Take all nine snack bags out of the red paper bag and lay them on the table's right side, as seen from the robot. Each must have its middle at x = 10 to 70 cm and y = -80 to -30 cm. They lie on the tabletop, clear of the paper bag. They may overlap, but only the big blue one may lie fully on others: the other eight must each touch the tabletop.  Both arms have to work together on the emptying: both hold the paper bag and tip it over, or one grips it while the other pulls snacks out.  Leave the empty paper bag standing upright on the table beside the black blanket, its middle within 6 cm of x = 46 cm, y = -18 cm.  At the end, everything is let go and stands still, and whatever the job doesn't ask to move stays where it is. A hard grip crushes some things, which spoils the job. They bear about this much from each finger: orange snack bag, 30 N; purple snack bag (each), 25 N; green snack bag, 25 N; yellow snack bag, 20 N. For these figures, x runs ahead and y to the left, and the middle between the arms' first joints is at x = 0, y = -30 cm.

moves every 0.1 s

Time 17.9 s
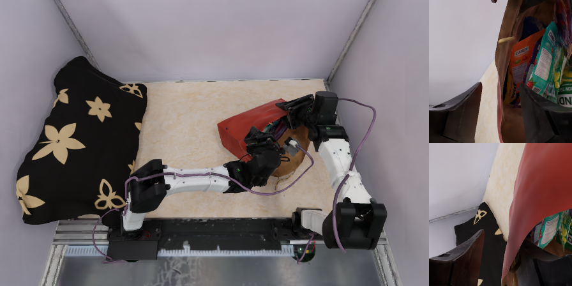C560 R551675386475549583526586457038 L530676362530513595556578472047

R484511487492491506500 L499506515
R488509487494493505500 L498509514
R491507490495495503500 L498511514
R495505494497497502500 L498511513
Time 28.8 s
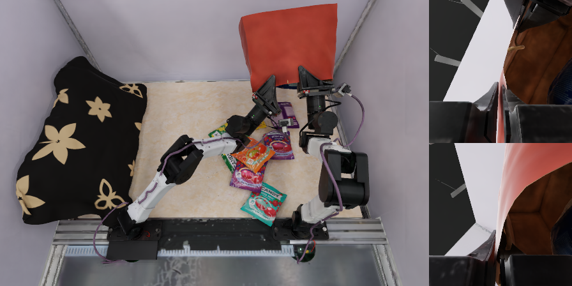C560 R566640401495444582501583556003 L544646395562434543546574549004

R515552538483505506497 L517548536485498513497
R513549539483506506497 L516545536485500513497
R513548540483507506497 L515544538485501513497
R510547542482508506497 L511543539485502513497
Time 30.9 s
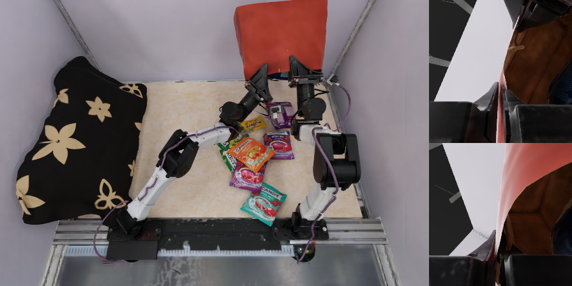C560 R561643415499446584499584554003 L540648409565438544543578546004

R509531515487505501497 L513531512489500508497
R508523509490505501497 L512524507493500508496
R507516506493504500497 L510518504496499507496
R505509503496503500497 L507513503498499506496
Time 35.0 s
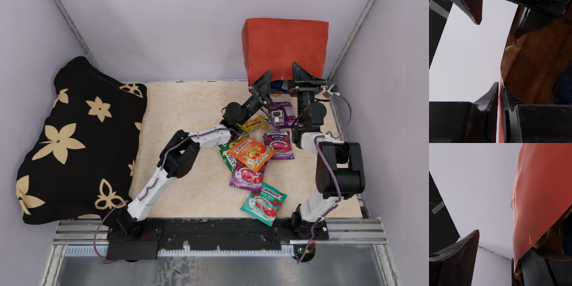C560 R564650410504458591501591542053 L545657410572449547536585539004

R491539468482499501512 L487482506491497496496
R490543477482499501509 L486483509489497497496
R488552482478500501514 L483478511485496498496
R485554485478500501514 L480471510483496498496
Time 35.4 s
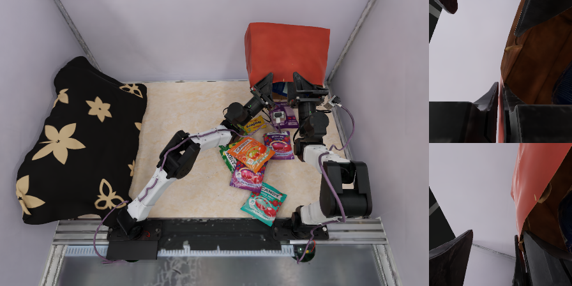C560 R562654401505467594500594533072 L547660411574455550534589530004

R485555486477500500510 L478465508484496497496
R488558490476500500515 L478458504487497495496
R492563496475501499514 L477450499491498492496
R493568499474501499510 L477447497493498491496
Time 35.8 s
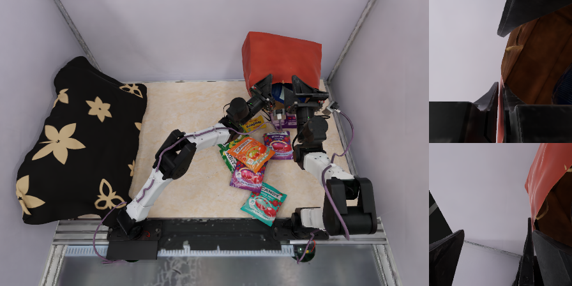C560 R560654396507472596499596529090 L548664413576469556527595516004

R489574500473500499500 L474444498495496489496
R488572502475498498500 L471444500497495488496
R486571501475497498500 L468443503497494487496
R483572500475496498500 L466443504497493487496
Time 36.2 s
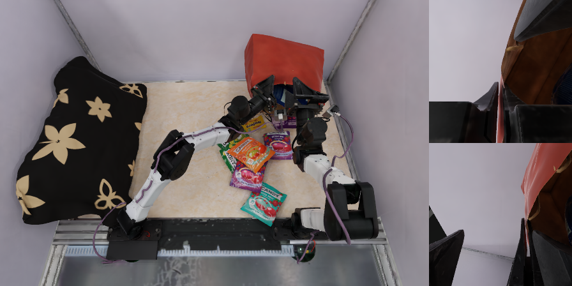C560 R561656395511476596499597524090 L549664412579474556525596510004

R483570500476495498500 L466443504498493487496
R481572499475494498500 L465443505498492487496
R480573501475493497500 L465442506499491486496
R480572501476493497500 L465443506500491486496
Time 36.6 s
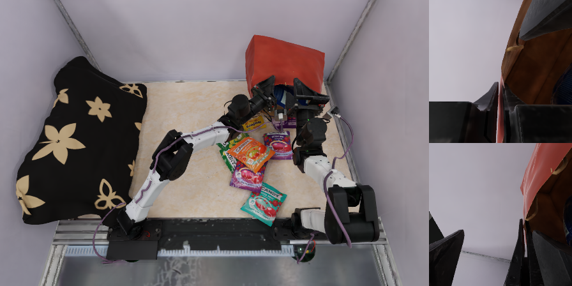C560 R562657394513477597498597523090 L550664411580476555524597507004

R479570501477492497500 L464443507500490485496
R479570501477492497500 L465444506501491486496
R478569501477491497500 L467445506503490487496
R481561501480493497500 L476451501505494490496
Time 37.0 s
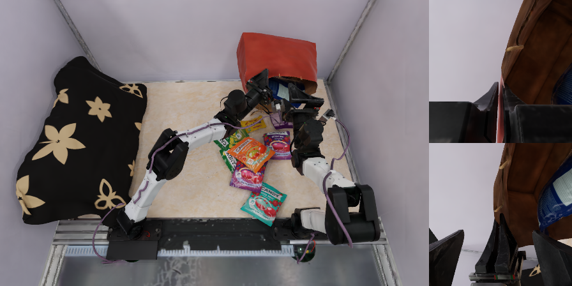C560 R558665394508487599498599513090 L541657416572473564530595506004

R489546502484496498500 L488461493498499494496
R498529503490499499500 L498476490489504497496
R502516503494501499500 L506493491488506500496
R503512503496502499500 L512507493490507503496
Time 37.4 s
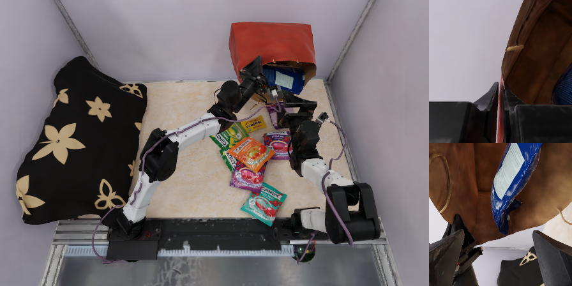C560 R555672394504495600499600505090 L535643416566469568539592504004

R504512503496502499500 L516517496493506505496
R504510503497502499500 L519523497494506507496
R504507502 L518522497496505507496
R504503501 L517519496497505506496
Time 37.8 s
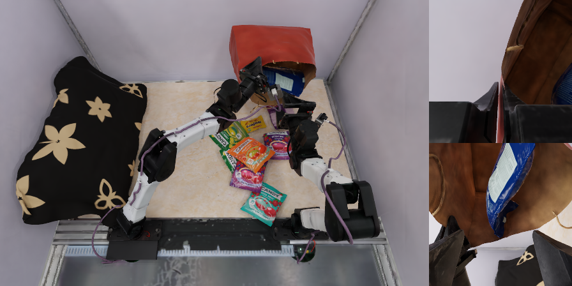C560 R555675395504498600499600502090 L535645416567473569538593500004

R504501500 L515514496498505505496
R503500500 L514511496499505503496
R502500500 L512508497500504502496
L508505498
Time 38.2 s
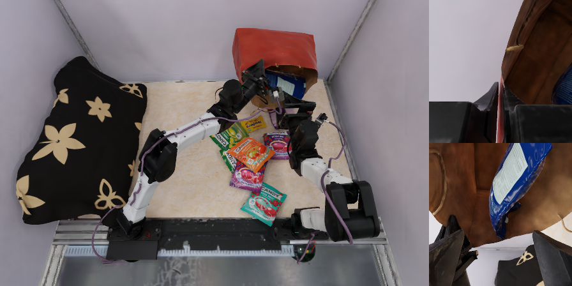C560 R555675395504499600499600501090 L538647414571475566535594497004

L505506501
L502509504
L501510505
L500507504
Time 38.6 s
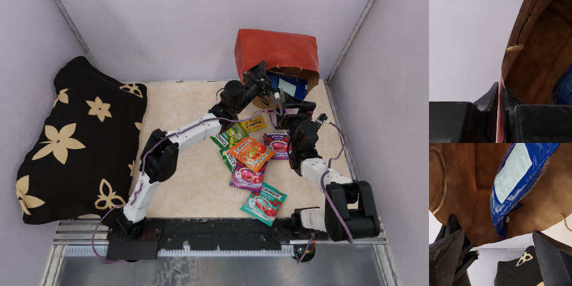C560 R556675395505499600499600501090 L539649414572477566534594496004

L498501502
L496495501
L496493500
L496493500
L496494500
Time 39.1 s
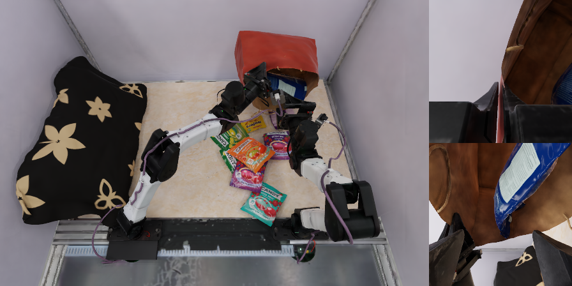C560 R556675395505499600500600501090 L540650415572477566534594496004

L496494500
L497495500
L497496500
L498497500
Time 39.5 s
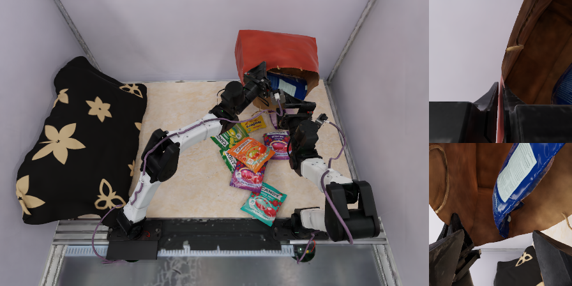C560 R556675395505499600500600501090 L539649414572476566534594497004

L498497500
L499498499
L499498499
L499498499
L499498499
L499498499
L499498499
L499498499
L499498499
L499498499
L499498499
R500506513503500503500
R499512527505500506500
R499513529506500507500
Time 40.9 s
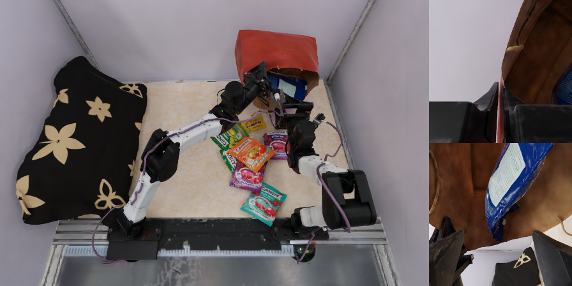C560 R555682399505501600499600499090 L539649414572476566534594497004

R500500535508500508500
R501474537513500508500
R501461532515500507500
R502464530512500506500
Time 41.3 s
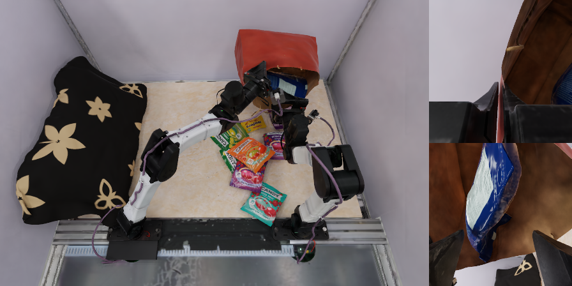C560 R555684409505497600495600503090 L539648414571475566535594497004

R503472525509500505500
R503477527507500505500 L500503500
R502481523505500504500 L501504501
R501483518504500504494 L501504501
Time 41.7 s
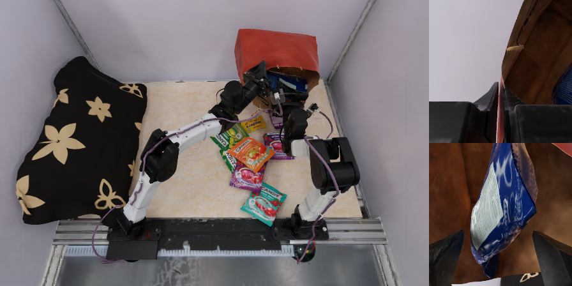C560 R556682415506494600494600506089 L539648414571475566535594497004

R501481515504499503494 L501503501
R502482515503499503500 L501502501
R502484515502499503500 L501502501
R502487515501499503500 L501502501
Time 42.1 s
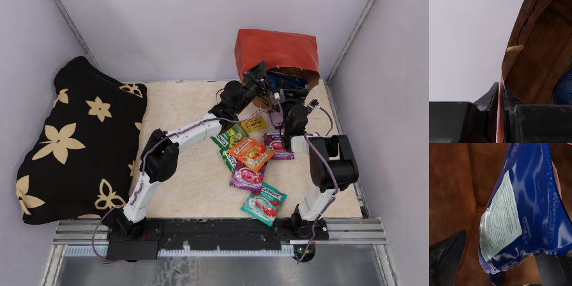C560 R556679418507491599493599509085 L539648414571475566535594497004

R500490514500499503500 L501502501
R500492513 L501502501
R500493510500499502460 L501502501
R500493508500499502460 L501502500
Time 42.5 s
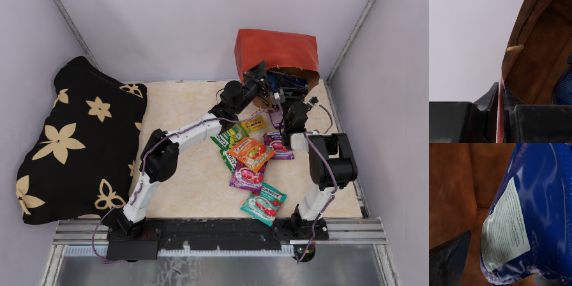C560 R556678420507491599492599510061 L539648414571475566535594497004

R500493507500499502460 L501502501
R500493506500499501460 L501502500
R500495505499499501460
R500503504497499499468
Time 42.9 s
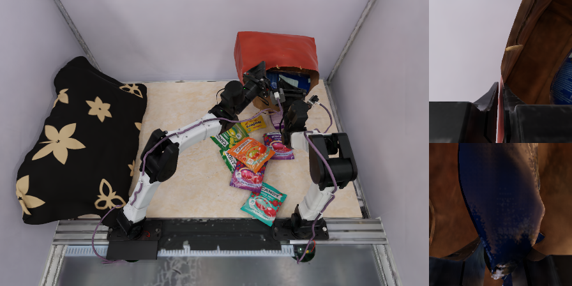C560 R556675421507488599490599512027 L539649415571477567535594495004

R499505504497499499473
R500505503497499499474
R500504502498499499474
R500504501
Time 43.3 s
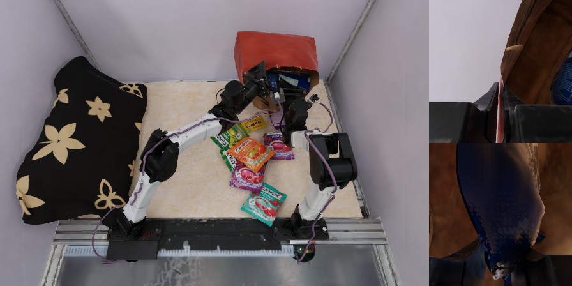C560 R556676422507490599490599511026 L539649415571477567535594496004

R499504501
R499504500
R499504500
R499503500
R499503500
R499503500
R499503500
R499503500
R499503500
R499503500
R499503500
R499503500
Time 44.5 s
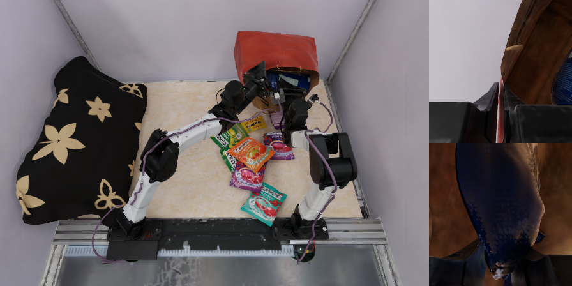C560 R556676422506490599490599511026 L539649414571477566534594496004

R499503500
R500490500497499497490
R500477500495498495490
R500468498494497492490
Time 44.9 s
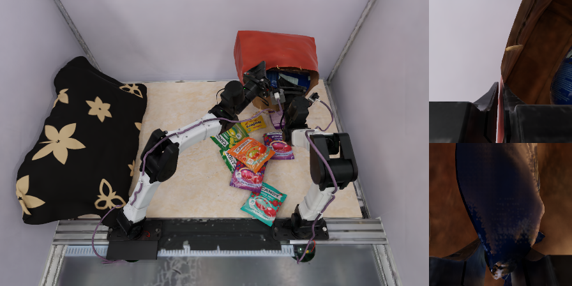C560 R556674423506492600492599508026 L539648414571476566534594497004

R501461493494496490490
R499464483496494489490 L500502501
R497469476498492489490 L500506502
R495476467500491490490 L500508503497499502496
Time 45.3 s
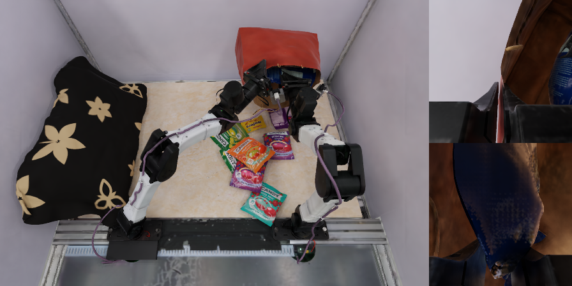C560 R558668420502499600503600501025 L539646414571473565536593499004

R492481462502489491490 L500508503497499502496
R489488455503489495490 L500508503496499502496
R486492452504488499490 L501508503496499501496
R482496449504489504490 L501508503496499501496
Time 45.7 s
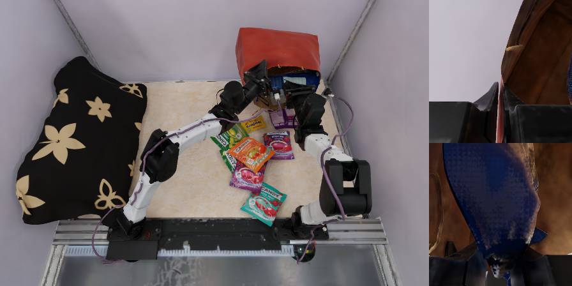C560 R558670410496503600510599498024 L540647413572474564535594499004

R479492448505489510490 L500507503497499501496
R480485461507491510490 L500505502
R482480460508494514490 L499502502
R486473460510498516490 L500504501
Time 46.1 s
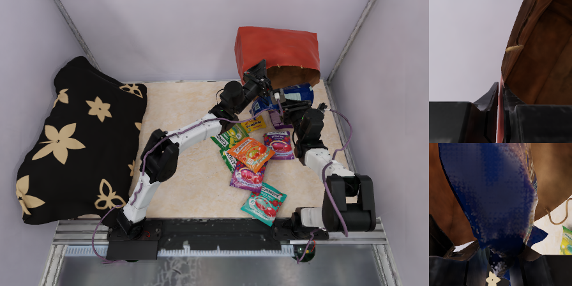C560 R553680398489512599508599489023 L539646414571473565536593500004

R493463463513502517490 L502507502497501501496
R501453460516507516490 L503508501497501502496
R507451462516511516490 L503508501497501502496
R512458461515514515490 L503508501497501502496
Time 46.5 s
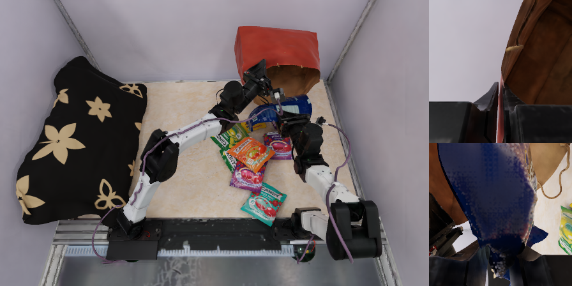C560 R551680385488511599502599490023 L539646414571473565536593500004

R512459474514512513490 L503508501497501502496
R517462480513514512490 L502507501
R517465484512513511490 L502505500
R515466481512512511490 L501504500
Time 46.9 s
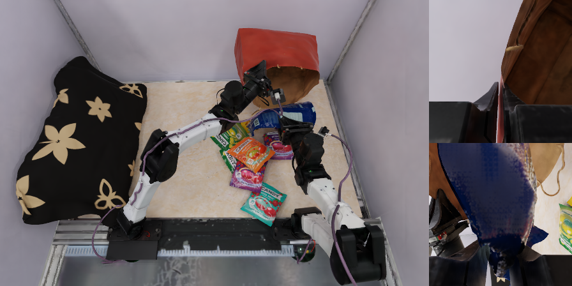C560 R553680378496510599500599490023 L539648414571475566534594498004

R514463481513511511490 L501502500
R513461484514510511490
R512463487513509510490
R511466488513509510490
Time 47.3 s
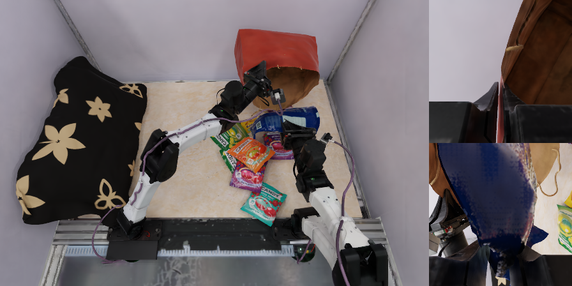C560 R554679373501510599500599490023 L539648414571476566534594497004

R510466489513508510490
R510465489514508511490
R510464490514508511490
R509463492514507511490
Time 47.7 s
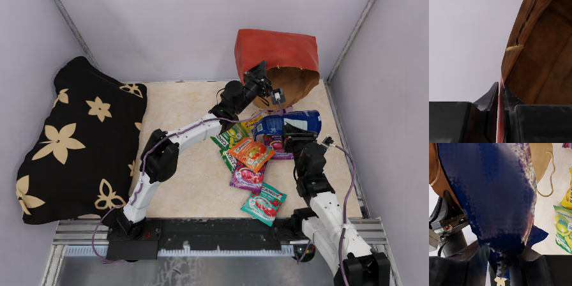C560 R555679371504511599500599489023 L539648414571476566534594497004

R508463495514506511490
R508464497515505511490
R507463498515505511490
R507462498515505511490
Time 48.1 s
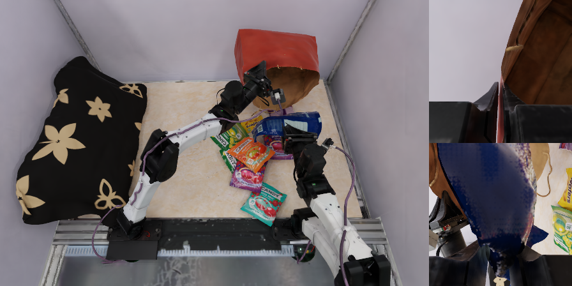C560 R556680370505512599500599488023 L539648414571476566534594497004

R507461498516505511490
R506462498515504510490
R504465499514503509490
R501471500512501506490
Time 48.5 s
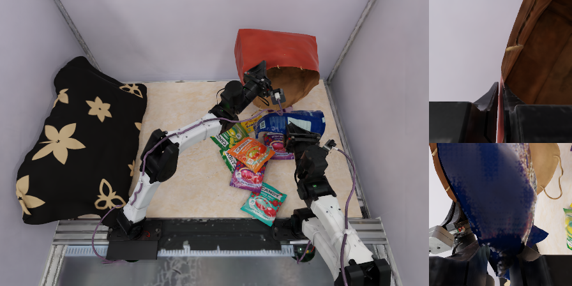C560 R557675370509506599493600495023 L539648414571476566534594497004

R500478500510500504490
R499483500507500502490
R499489500505499501490
R499494500
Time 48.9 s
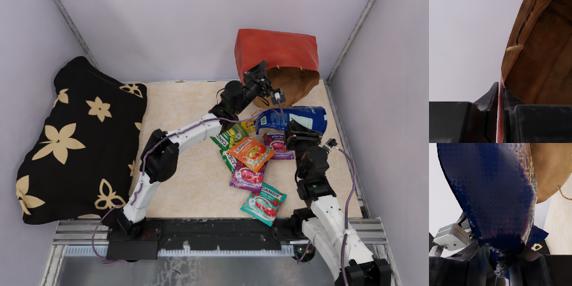C560 R557670370509499600490599502023 L539648414571476566534594497004

R499498500
hold
R500502500
R500503500
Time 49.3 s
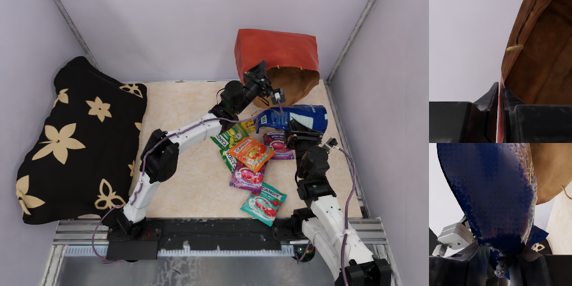C560 R557669370509498600489599503023 L539648414571476566534594497004

R499503500
R499503500
R499503500
R499503500
R500503500
R500503500
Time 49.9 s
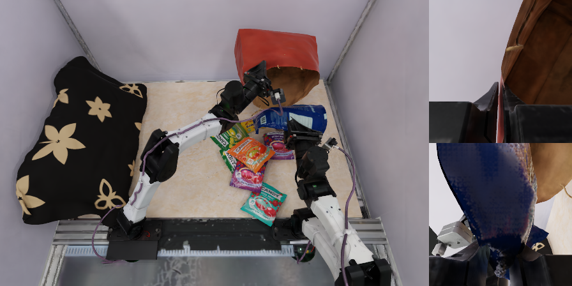C560 R557669370508498600489599503023 L539648414571476566534594497004

R501503500
R501503501
R501503501 L486496501496498498497
R500502500 L472491502493496496496
R499502500 L458489502489494495497
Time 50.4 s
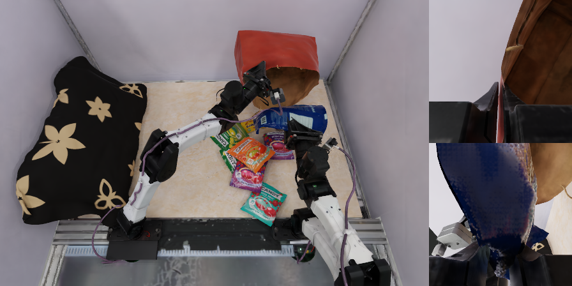C560 R557670370508498600490599503023 L538649414571477567535593495004

L446484501486492494497
L447479500488492494496
L447482496488491494496
L450493493486491495497
